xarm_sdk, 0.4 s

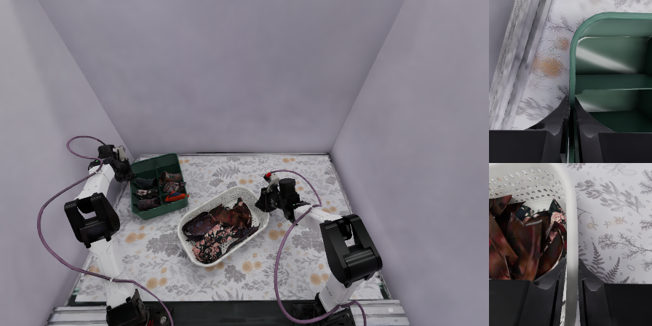R 401 -110 71, 57 63 -53, 53 -77 -35, 11. L 554 500 73, 59 13 -80, 35 -93 10, 2. Camera -59 -36 854, 67 -2 -74, -2 -100 0
right.set_servo_cartesian([401.5, -110.4, 70.9, -146.2, -50.5, 7.3])
right.set_gripper_position(97)
left.set_servo_cartesian([553.9, 500.0, 73.0, 172.8, -36.4, 24.7])
left.set_gripper_position(23)

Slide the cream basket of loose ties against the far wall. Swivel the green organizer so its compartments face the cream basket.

right.set_servo_cartesian([412.0, -170.6, 73.0, -146.2, -50.5, 4.7])
right.set_gripper_position(32)
left.set_servo_cartesian([561.7, 474.2, 69.5, 171.9, -36.9, 9.0])
left.set_gripper_position(0)
